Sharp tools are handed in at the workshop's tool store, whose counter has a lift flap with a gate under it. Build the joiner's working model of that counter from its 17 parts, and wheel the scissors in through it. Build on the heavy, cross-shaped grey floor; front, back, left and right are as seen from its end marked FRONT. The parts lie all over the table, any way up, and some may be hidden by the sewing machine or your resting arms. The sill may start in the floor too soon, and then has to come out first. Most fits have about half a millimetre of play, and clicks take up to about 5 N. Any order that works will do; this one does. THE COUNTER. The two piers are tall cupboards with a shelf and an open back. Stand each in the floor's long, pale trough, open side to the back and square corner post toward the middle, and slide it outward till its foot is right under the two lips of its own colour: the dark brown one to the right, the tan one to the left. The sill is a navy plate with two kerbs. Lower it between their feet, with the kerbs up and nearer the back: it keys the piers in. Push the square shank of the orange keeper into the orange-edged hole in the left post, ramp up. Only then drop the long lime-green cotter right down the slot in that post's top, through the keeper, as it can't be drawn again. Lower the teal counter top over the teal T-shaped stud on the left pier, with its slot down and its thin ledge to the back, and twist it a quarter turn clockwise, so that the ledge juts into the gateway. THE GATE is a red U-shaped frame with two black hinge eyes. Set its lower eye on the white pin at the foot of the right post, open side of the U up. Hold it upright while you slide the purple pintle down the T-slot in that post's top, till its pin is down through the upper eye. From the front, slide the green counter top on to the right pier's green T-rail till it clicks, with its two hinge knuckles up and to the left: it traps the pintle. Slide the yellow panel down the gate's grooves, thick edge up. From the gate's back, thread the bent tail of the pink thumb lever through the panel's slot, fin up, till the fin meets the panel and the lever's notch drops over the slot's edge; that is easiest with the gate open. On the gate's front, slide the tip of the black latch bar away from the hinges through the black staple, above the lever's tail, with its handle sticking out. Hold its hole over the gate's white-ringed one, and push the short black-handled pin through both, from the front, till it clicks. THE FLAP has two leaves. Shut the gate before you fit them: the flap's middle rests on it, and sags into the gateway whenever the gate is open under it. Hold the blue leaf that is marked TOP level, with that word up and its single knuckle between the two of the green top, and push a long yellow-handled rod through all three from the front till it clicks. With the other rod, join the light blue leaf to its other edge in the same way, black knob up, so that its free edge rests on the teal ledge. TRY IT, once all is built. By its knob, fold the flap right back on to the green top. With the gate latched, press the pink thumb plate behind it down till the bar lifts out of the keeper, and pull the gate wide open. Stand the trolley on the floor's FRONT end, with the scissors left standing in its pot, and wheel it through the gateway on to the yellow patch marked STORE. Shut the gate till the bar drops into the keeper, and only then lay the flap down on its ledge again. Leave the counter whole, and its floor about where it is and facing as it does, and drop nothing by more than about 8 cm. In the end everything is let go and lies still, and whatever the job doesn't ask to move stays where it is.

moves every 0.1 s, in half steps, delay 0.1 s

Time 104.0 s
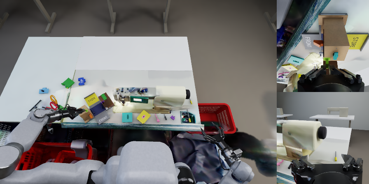C564 R612744311466529589593500536088e582749177 L404753339558570542442500581008e381639244

L500516498
L500512498
L500506498
L500504498
L500504498
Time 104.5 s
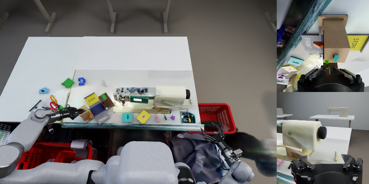C564 R612744311466529589593500536088e582749177 L404755339558570542442500581008e380640244

L500504498
hold
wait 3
L500500500500500500514
L500500500500500500511
L500500500500500500508
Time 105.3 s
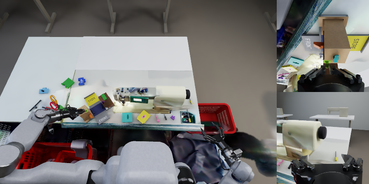C564 R612744311466529589593500536088e582749177 L404755339558570542442500582012e380640245

hold
hold
hold
L491488493
L479478486
L515490489502508502540
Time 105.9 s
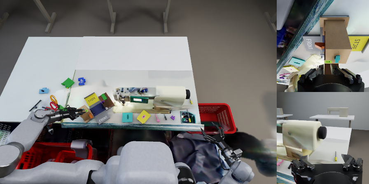C564 R612744311466529589593500536088e582749177 L403754337559570541443501582017e380640245

L557508495502518502540
L601528495498526500540
L613540498498530502540
L621544495498532500529
L621544497498530500516
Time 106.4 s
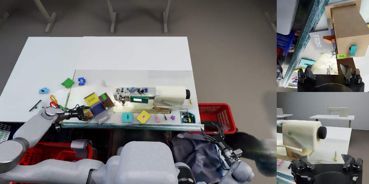C564 R612744311466529589593500536088e582749177 L420759336564571529459499591077e380641251

L621546495498530500500
L621544495498530498500
L619546493498530496500
L617548492498530498500
L613554494498526498500
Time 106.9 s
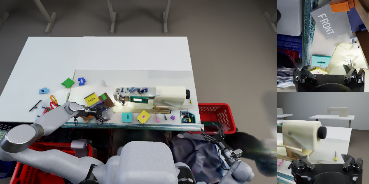C564 R612744311466529589593500536088e582749177 L450771335570571511484500599087e380649269

L611562496500522498500
L583560495498512498500
L561552495
L528530501
L512508499
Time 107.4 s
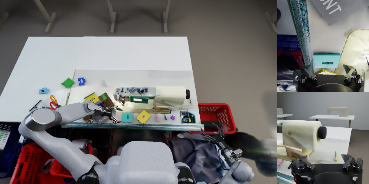C564 R612744311466529589593500536088e582749177 L471784335571570502497500600087e388656289

L502500502
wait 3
L510508501
L522518502
L528526501
L530530501
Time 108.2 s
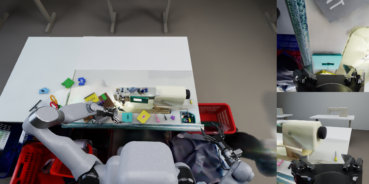C564 R612744311466529589593500536088e582749177 L474787335571570502497500600087e391658293

L524526500
L518520500
L508510501
L504504500e494506497
hold
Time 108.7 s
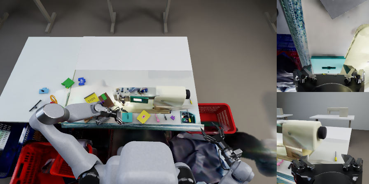C564 R612744311466529589593500536088e582749177 L479791335571570502497500600087e393661297

hold
hold
L498500500502500502460
L498500500502500502460
L500498500500500500460
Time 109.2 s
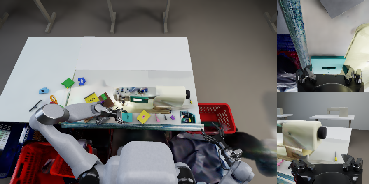C564 R612744311466529589593500536088e582749177 L479792335571570502497500600078e393661297

L498498502500500500460
L498498502500500500460
hold
hold
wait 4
R465486505501490490460 L500484500
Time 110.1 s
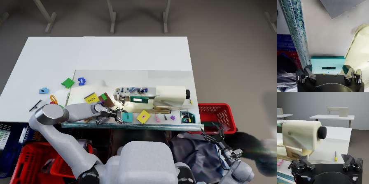C564 R612744311466529589593500536088e583749177 L479791335571570502497500600078e392661296

R431472508502482480460 L502470500
R398458513505472470460 L482450496491488491490
R384454514507468468468e537468493 L463438491481474484490
R374454515509466467480e546466500 L437434488472462477490
R374460513509466467490 L431426484466460471490
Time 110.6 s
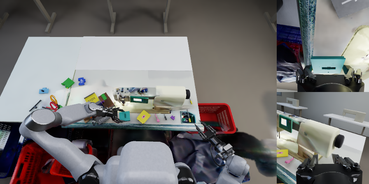C564 R591736314455534583583480553032e589745177 L473780334576565505485511598078e385658286

R370468514509464469500 L423428487462458471490
R368476514511464471500 L423426489460460470490
R366486514513462471500 L436438494470470475490e468502427
R366492514514462473500 L450454498478478480490e484498450
R368496512514462475500 L472478497487488489490
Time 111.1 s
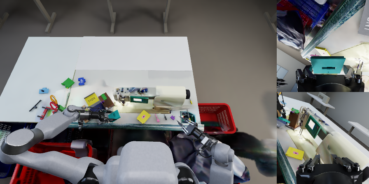C564 R558729319441541570554455571026e604739186 L457763331587547513463547580078e372660264

R369500510514462475500 L488496501
R366500512516462477500
R367500510518460478500
R381504507516464481500
R393504506514468483500
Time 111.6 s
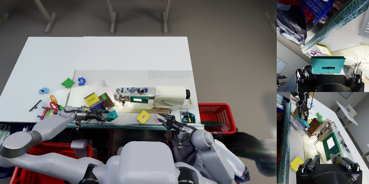C564 R525729323430545555518436575026e627723211 L454761331588545515462551577078e371660261

R415508506511472487500
R433512506509478489500
R445514507509482491500
R447518503509482491500
R435528506509478489500
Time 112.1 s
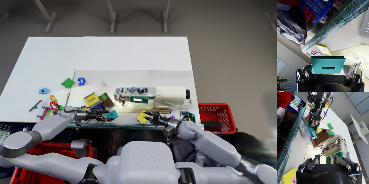C564 R505730324423547544495427569026e636686242 L454761331588545515462551577078e371660261

R421536509513474487500
R407550512517468487500
R397562511519462490500
R392568512519462490500
R394570517521462490500
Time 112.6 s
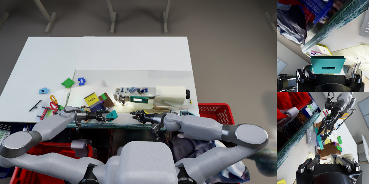C564 R481741326418549529470420552026e618660278 L454761331588545515462551577078e371660261

R414556514519468494500
R434544516514476497500
R465522511506490499500
R489506507
hold
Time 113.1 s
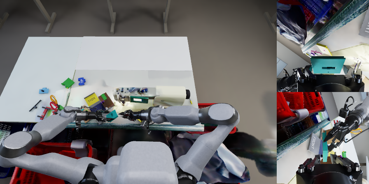C564 R464752328415550517458416534026e600661300 L454761331588545515462551577078e371660261

hold
hold
R492504501
R484508503
R476512504
R471514505
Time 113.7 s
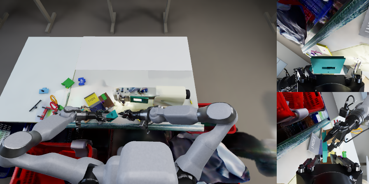C564 R462753329415550517458416534026e598662302 L454761331588545515462551577078e371660261

R471516505
R471516505
R475514506
R482510504
R492506501
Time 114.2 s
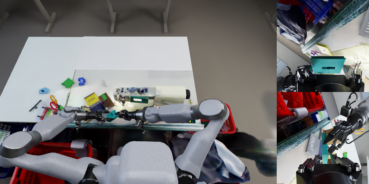C564 R456756330415550517458416534026e592665307 L454761331588545515462551577078e371660261

hold
hold
hold
R498500500500500500474
R498500500500500500474
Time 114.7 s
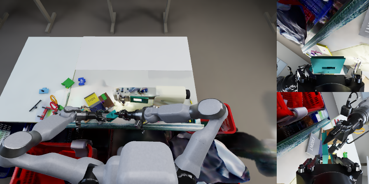C564 R455757330415550517458416534021e591665308 L454761331588544515462551577078e371660261

R498500500500500500485
R498498500502500500487
R498498500502500500487
R500498500500500500487
L500500500500500502514
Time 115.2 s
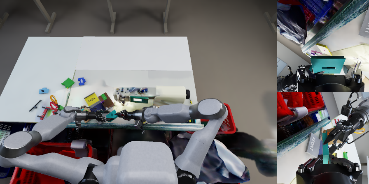C564 R455757330415550518458416534013e591665308 L454761331588544515462551577078e371660261

L500500500500500500511
L500500500500500500509
hold
L490496499
L482492496
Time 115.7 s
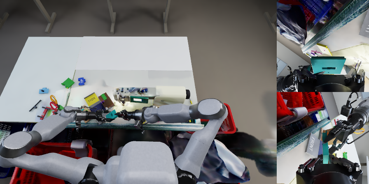C564 R455757330415550518458416534013e591665308 L454761330588544514462551577087e371660261

L468486497
L460482496
L456482498
L458482498
L474490500
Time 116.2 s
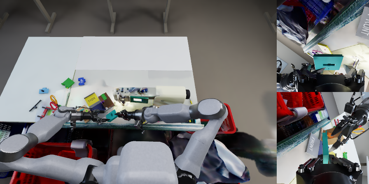C564 R455757330415550517458416534013e591665308 L446757329589544514462552577087e371658257

L488496503
L496498500
hold
hold
hold
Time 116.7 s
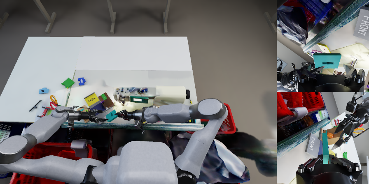C564 R455757330415550517458416534013e592665307 L444756329588545515462551577087e371657256

hold
R518488498492504501490
R539476493486510501490
R539476493470524501490
R527484488455534504490
R521484488453536506490
R521486488453536506490
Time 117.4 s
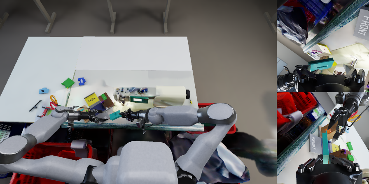C564 R463753330418554521469428563013e601665301 L444756329588545514461551577087e371657256

R522490484453538506490
R522492482453538506490
R520494480455538506490
R520494482457540506490
R508494479461536507490
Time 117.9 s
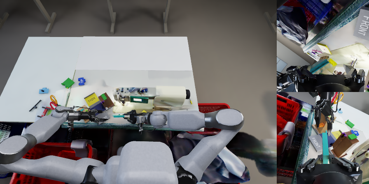C564 R470751327424560526502462593013e608669297 L444756329588545514461551577087e371657256

R498494480465534509490
R487494487467532507490
R481496492467532507490
R476494498469532507490
R476496498469532507490
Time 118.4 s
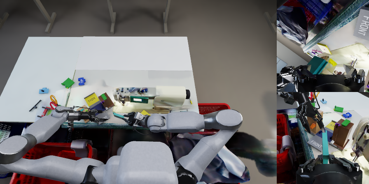C564 R469750325429564530535495594014e608674298 L444756329588545514461551577087e371657256

R474496502467534509490
R474500504467536509490
R471506507463544511490
R469510507461548513490
R471516509459552514490
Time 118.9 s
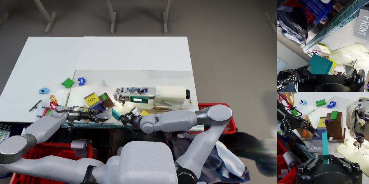C564 R463751326435568533565528571014e599678306 L444756329588545514461551577087e371657256

R473522512456556516490
R469530513469538511490
R464536517485518507490
R481522512494508501490 L504502502486484499500
R496510504 L508504503472468499500
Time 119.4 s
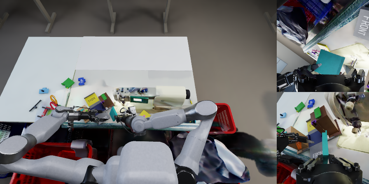C564 R456758330440571536579549536013e589686314 L444756329588545516460553575087e372656256

Re504520500 L514504495460456496500
Re504524500 L517504493455450492500
L519506492455448490500
L519506492457446488500
L521504490459448484500
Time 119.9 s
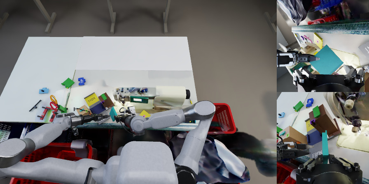C564 R456758330440572536580549535013e589689315 L446757331579550536440575528087e376647252

L519504490461448482500
L519506492464450481500
Re504520498 L521506492464450477500
Re504520498 L517504491472460479500
L515504491479470484500
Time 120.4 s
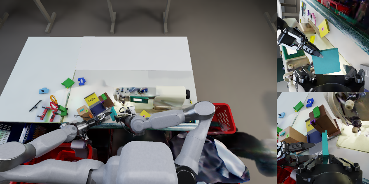C564 R456758330440572536580549535013e589691315 L449758331567552554454585475087e380641249

L508502497491484493500
L507500495
hold
hold
hold
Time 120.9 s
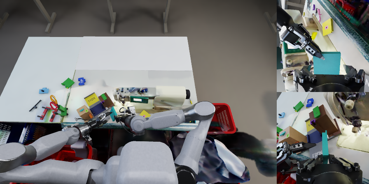C564 R456758330440572536580549535013e589692314 L450758331564552557461585465087e380640248

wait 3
L503504506
L507508513
L515512515
L515516515
L515514511
